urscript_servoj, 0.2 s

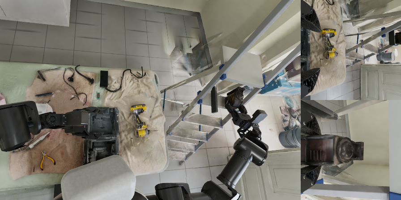R joints 6 -53 -49 -77 -30 40 37, 444 -783 381, 89 -18 -42, -20 -98 0, 57. L joints -79 59 -68 -138 72 49 -19, 332 -29 421, 8 -78 -62, -99 0 -13, 76. Camera 144 5 1239, 33 -29 -90, -10 -96 27
servoj([0.1056, -0.9329, -0.8555, -1.3444, -0.5294, 0.6977, 0.6506]) # right
rq_move(97) # right
servoj([-1.3869, 1.0382, -1.1928, -2.4169, 1.2621, 0.8489, -0.3309]) # left
rq_move(46) # left

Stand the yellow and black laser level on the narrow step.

servoj([0.0631, -0.9405, -0.8267, -1.3229, -0.5085, 0.6932, 0.6578]) # right
rq_move(210) # right
rq_move(44) # left
